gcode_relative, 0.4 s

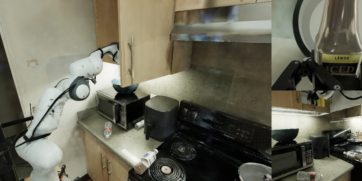R 873 50 732, 97 18 -15, 18 -98 0, 64. Camera -125 -718 852, 70 62 -35, 67 -75 0

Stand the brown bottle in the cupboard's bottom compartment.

G91 G1 X0.1 Y-0.6 Z0.0 A-0.1 B-0.1 C-0.3 S88.4
